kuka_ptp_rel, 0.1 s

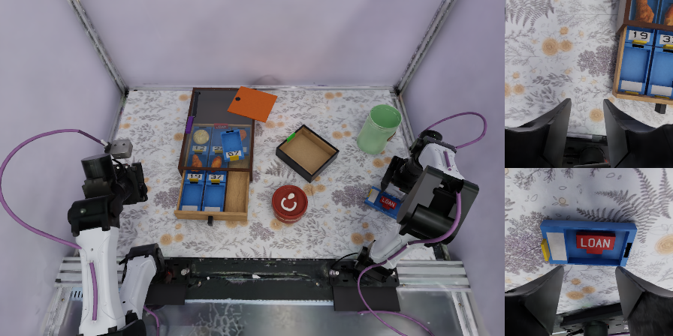R joints -29 95 62 -51 -1 2, 242 -430 67, 11 -3 -99, -50 -87 -2, 62. L joints 11 40 53 -59 5 4, 184 335 220, 71 6 -71, 10 -100 1, 38. Camera -174 -3 966, 49 3 -87, 1 -100 -2

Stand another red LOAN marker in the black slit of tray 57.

R: PTP_REL {A1 0.01, A2 0.10, A3 0.11, A4 -0.12, A5 -0.01, A6 0.09}
R: GRIP(62.5)
L: GRIP(38.2)
